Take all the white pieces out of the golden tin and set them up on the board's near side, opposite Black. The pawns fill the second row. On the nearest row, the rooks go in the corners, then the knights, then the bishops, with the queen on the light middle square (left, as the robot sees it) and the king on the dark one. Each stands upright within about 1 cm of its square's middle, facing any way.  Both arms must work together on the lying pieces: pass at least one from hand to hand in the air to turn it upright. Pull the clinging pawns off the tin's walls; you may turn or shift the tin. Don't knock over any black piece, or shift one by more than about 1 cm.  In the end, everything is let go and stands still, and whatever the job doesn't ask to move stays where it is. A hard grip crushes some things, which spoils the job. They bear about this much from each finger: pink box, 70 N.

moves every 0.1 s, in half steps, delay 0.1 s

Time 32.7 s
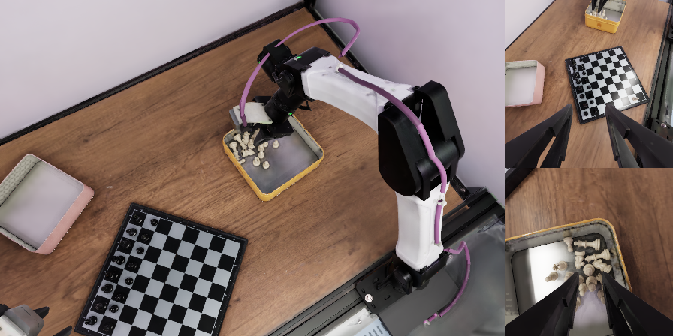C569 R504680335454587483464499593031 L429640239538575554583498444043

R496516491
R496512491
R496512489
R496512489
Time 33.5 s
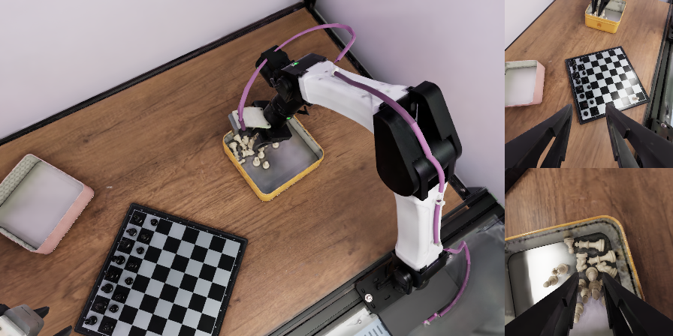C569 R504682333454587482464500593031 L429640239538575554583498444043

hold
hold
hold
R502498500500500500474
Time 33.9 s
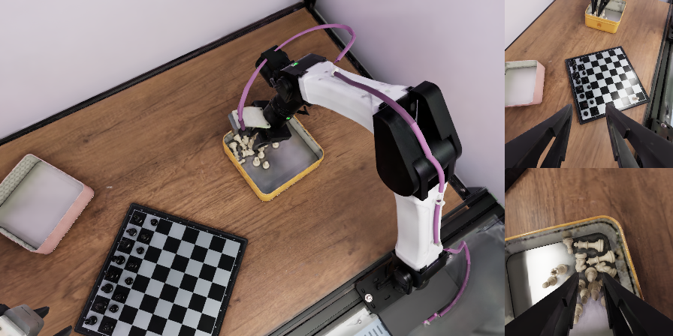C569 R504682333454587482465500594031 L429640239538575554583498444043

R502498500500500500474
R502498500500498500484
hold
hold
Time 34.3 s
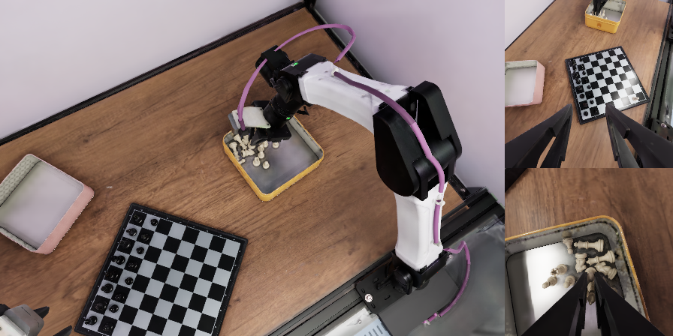C569 R504682333454587482465500594009 L429640239538575554583498444043

hold
R504480501500500500504
R508462502
R507430504
R506398508
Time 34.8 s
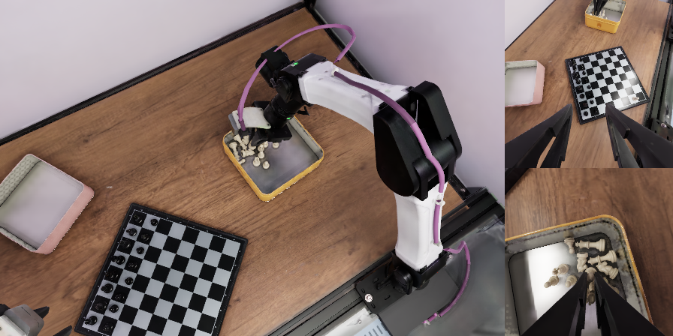C569 R504682333455587481465502594009 L429640239538575554583498444043

R497380485505504505500
R492374455507508506500
R489400424505514503500
R481430405501518502500
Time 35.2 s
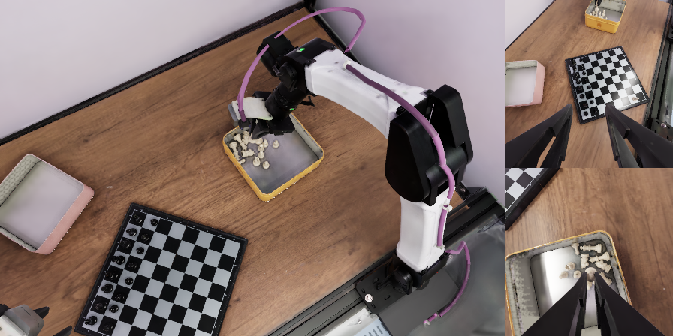C569 R504670331453587483466500594009 L429640239538575554583498444043

R476466408500520502500
R474484420500524502500
R473486432505528503500
R471478440509528506500
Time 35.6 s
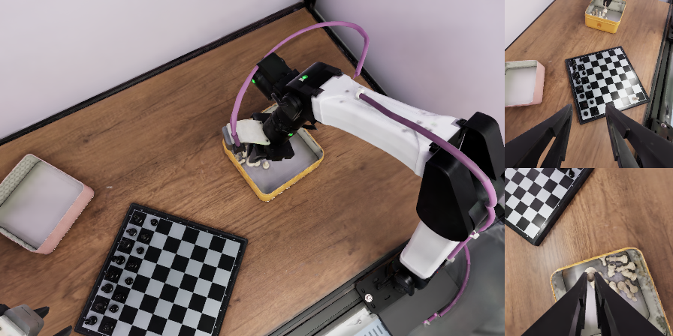C569 R503666314455588483472504596009 L429640239538575554583498444043

R466470436510526509500
R461470438510528511500
R464474442508528510500
R465478438506528510500
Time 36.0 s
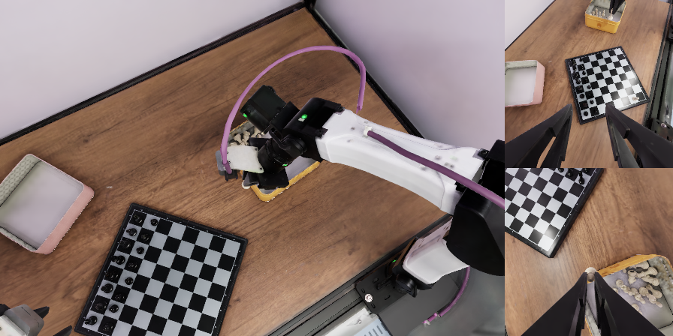C569 R500666301455589488480503598009 L429640239538575554583498444043

R465476438506530510500
R465476440508530510500
R464474436507530512500
R464476436507532512500
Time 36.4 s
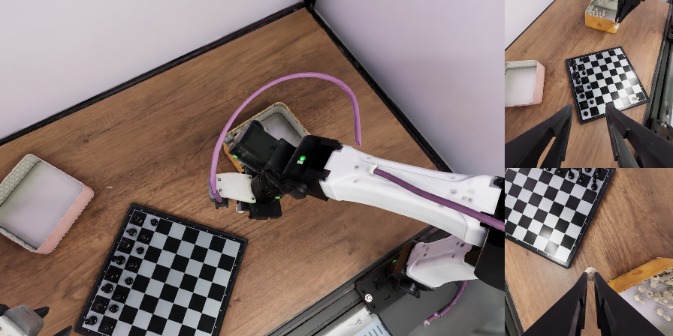C569 R497666288455589492488503599009 L429640239538575554583498444043

R467476441506530512500
R465476438506532512500
R465476438506532512500
R467476441505532514500
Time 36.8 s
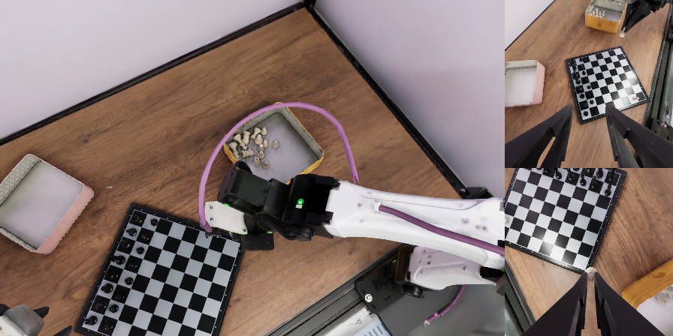C569 R493666275455589498497501600009 L429640239538575554583498444043

R466478436503532513500
R466478436503534513500
R465480438503534513500
R466502451503530513500
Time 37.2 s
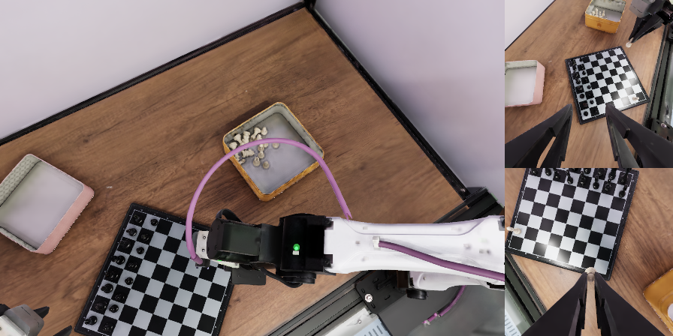C569 R491666262456590502506500600009 L429640239538575554583498444043

R466520471503526515500
R466534486503524513500
R475532494504518511500
R476524498503514513500
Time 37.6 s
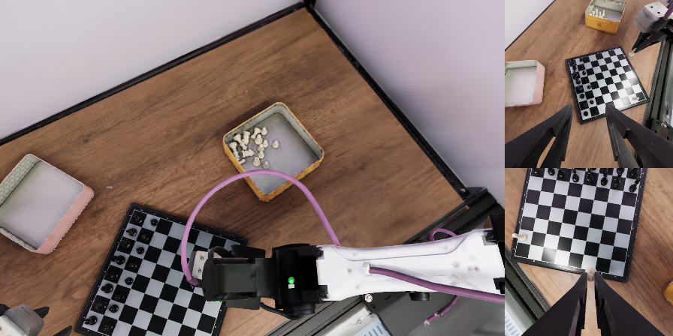C569 R489671256456590507514499599009 L429640239538575554583498444043

R475516502503510515500
R476516505501508513500
R476516505501506513500
R479512503502506511500
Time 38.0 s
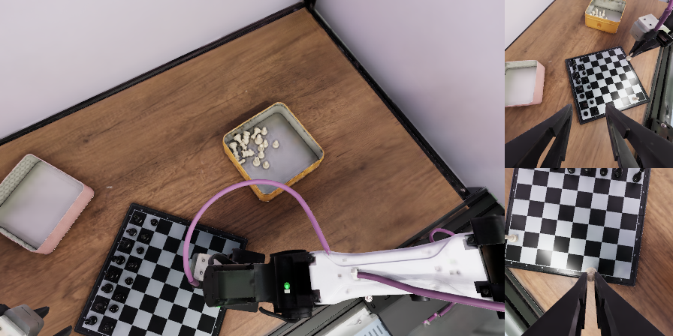C569 R489675255456589508517499599009 L429640239538575554583498444043

R481504504502504511500
R479504503502504511500
R481506504504504511500
R483512504502504509500
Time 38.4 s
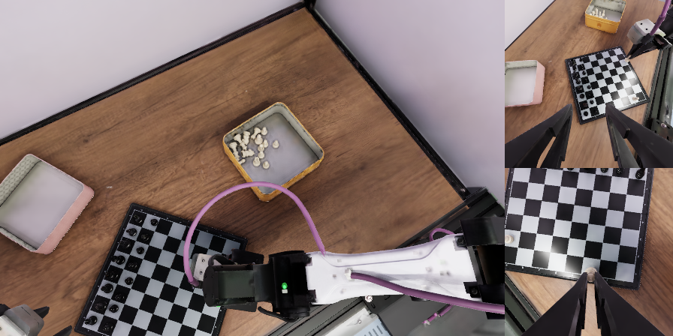C569 R488677255455589508517500599009 L429640239538575554583498444043

R485508505502504509500
R483500504502504511500
R483494504502504511500
R483492504502504511500
